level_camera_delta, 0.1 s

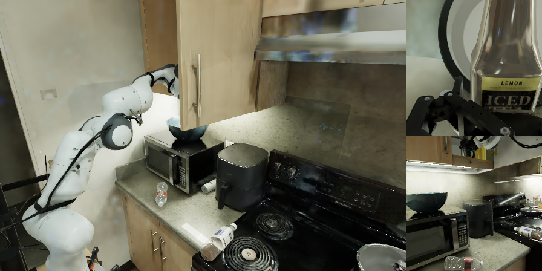R 91 123 1253, 52 13 84, 85 0 -53, 88. Camera 852, 0 35 94, 100 0 0

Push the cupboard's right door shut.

R472496458500500500496
